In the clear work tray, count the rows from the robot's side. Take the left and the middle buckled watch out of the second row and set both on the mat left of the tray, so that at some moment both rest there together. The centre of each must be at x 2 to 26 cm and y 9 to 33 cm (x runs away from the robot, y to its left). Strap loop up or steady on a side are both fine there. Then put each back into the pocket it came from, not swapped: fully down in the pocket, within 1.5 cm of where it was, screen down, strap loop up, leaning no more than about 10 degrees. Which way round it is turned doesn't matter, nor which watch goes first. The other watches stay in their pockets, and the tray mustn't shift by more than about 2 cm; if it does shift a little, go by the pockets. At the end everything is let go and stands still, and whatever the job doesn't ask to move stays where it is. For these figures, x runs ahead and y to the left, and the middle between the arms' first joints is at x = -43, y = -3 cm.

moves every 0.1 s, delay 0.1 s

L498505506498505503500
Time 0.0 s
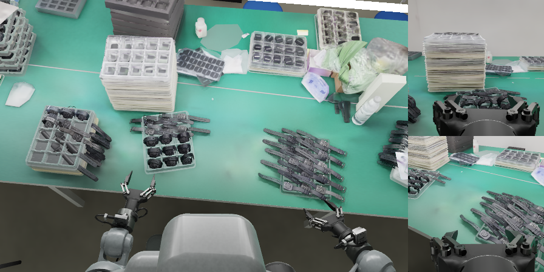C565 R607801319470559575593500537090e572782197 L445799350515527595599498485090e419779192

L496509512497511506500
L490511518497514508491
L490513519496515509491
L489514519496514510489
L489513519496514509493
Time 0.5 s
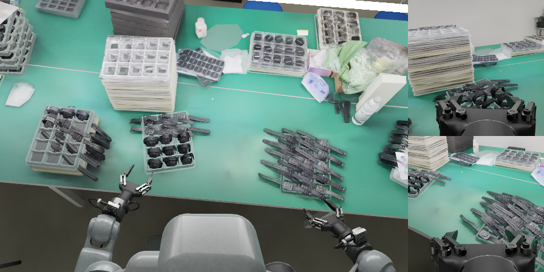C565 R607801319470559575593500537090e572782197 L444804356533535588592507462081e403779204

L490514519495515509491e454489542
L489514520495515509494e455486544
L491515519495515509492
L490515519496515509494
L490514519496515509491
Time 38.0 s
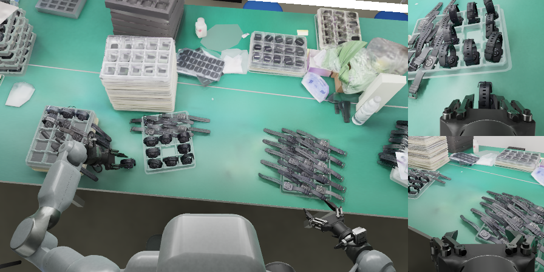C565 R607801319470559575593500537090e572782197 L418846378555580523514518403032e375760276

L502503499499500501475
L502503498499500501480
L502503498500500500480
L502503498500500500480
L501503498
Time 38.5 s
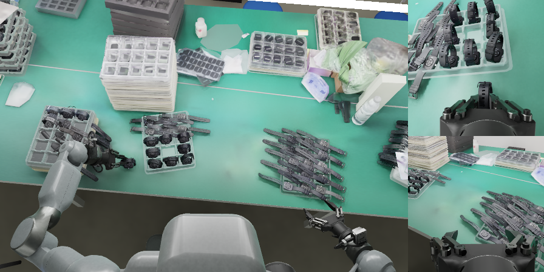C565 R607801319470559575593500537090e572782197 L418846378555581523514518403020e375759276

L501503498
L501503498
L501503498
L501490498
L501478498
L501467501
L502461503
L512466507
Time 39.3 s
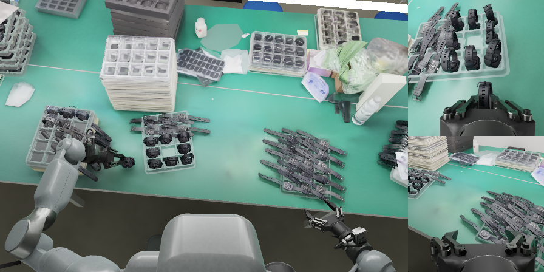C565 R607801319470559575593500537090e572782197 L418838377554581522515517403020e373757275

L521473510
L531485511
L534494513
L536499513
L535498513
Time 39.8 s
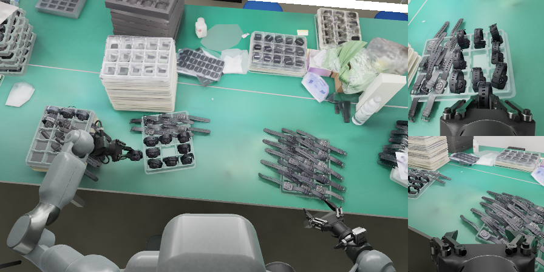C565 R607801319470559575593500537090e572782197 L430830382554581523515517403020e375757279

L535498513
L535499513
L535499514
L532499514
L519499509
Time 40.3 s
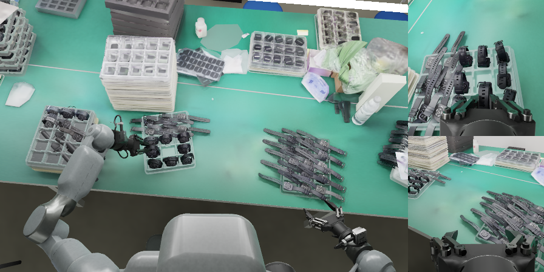C565 R607801319470559575593500537090e572782197 L448830388554581523514518403020e382761287

L516499507
L516499508
L521498508
L513499507e511506506
L509500506e509505505
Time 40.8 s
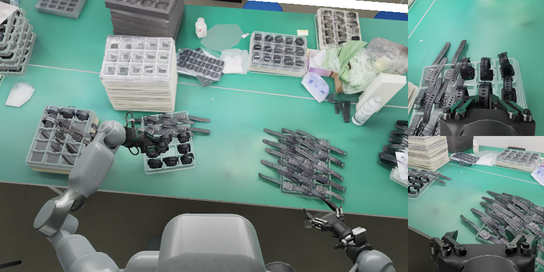C565 R607801319470559575593500537090e572782197 L458830391554581523514518403020e388763291

L509499504
L507500503
L507499504
L507499504
L507499504
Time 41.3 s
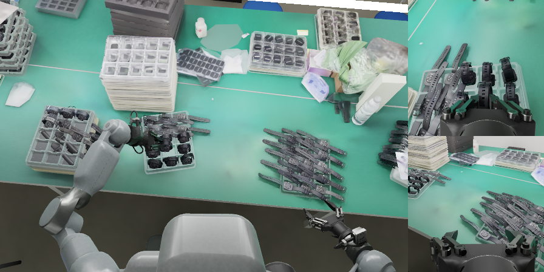C565 R607801319470559575593500537090e572782197 L462830393555581523514518403020e391764293

L507499504
L504499503
L501498502
L499499502
L500499502
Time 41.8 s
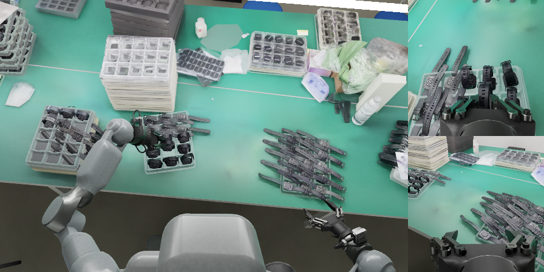C565 R607801319470559575593500537090e572782197 L464830394555581523514518403020e392765294

L500499502
L500498502
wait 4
L500510500
L500520500
L500526497
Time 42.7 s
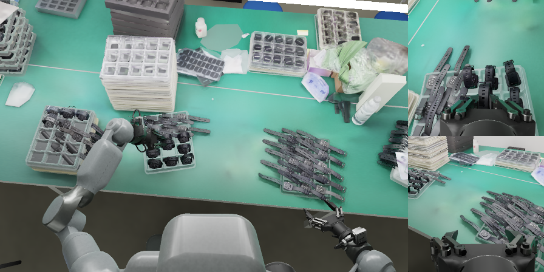C565 R607801319470559575593500537090e572782197 L464832395554581524514519403020e393765295

L500524497
L500519498
L500515498
L499512498
L500511498
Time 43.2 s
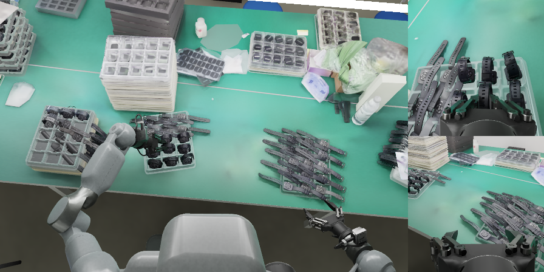C565 R607801319470559575593500537090e572782197 L464841395554581523514518403020e396767294

L500510498
L501510497
L500509498
L500510498
L500507498
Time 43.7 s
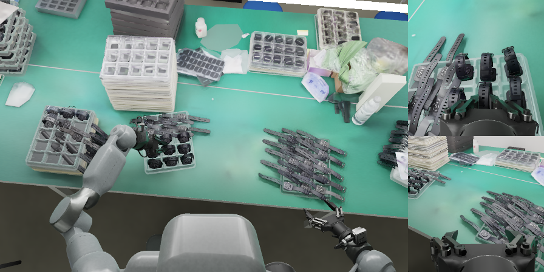C565 R607801319470559575593500537090e572782197 L464845395554581523514518403020e397768295

L500504497
L501502498
L501502498
L501501498
L501501498
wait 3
L500501499500500500519
L500500499500500500519
L498490499500500500516
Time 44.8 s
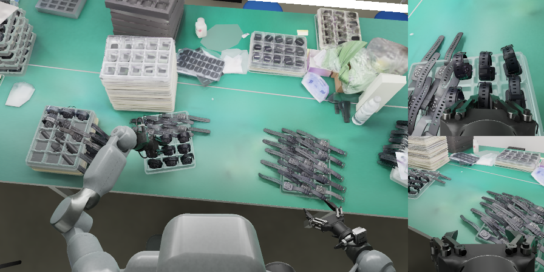C565 R607801319470559575593500537090e572782197 L464846394554581523514518403028e397768294

L496479500500500500505
L491472500
L488469500
L480479498
L475487497
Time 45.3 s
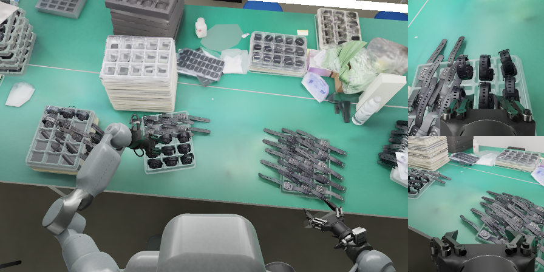C565 R607801319470559575593500537090e572782197 L460837392554581522514517403038e392766292

L470494494
L471497494
L483499496
L486499497
L485499496
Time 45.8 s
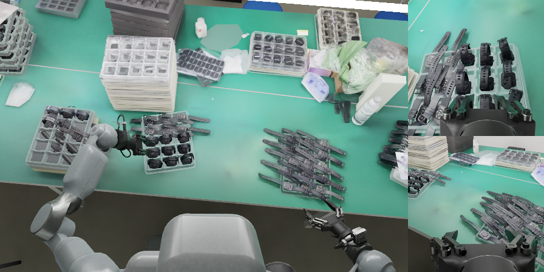C565 R607801319470559575593500537090e572782197 L448834390554581523514518403038e385763288

L482498497
L487499498
L490499498
L490499498
L491499499
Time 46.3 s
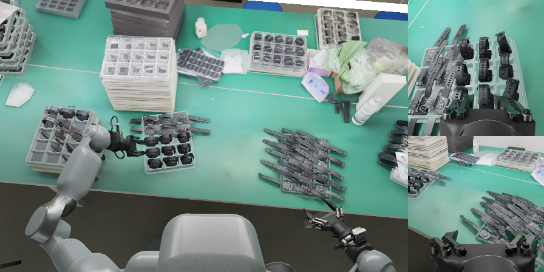C565 R607801319470559575593500537090e572782197 L442834388554581523514518403038e383762286

L492499499
L492499498
L491499498
L494500499
L497500500
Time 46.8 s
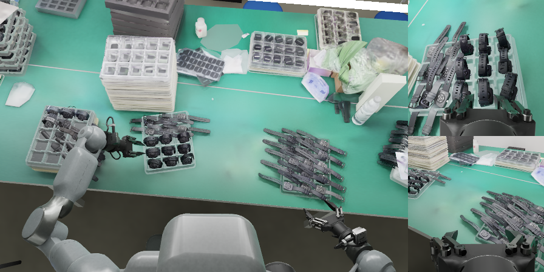C565 R607801319470559575593500537090e572782197 L438834388554581523514518403038e381761285

hold
hold
hold
hold
hold
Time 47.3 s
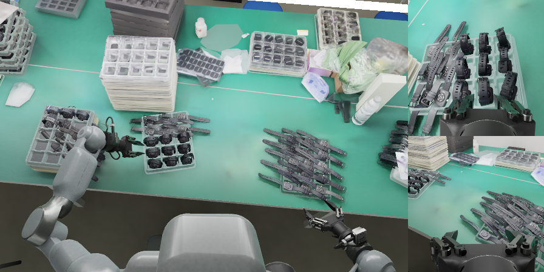C565 R607801319470559575593500537090e572782197 L437834388554581523514518403038e381761285

hold
hold
hold
hold
hold
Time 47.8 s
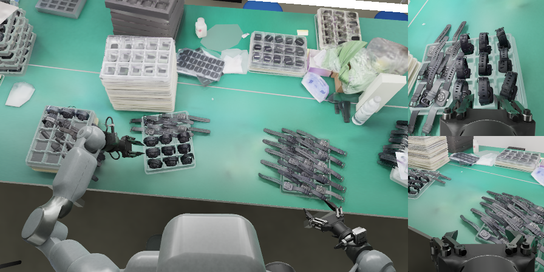C565 R607801319470559575593500537090e572782197 L437834388554581523514518403038e381761285

hold
hold
hold
hold
hold
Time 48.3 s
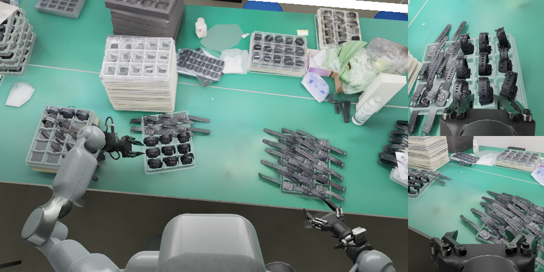C565 R607801319470559575593500537090e572782197 L437834388554581523514518403038e381761285

done
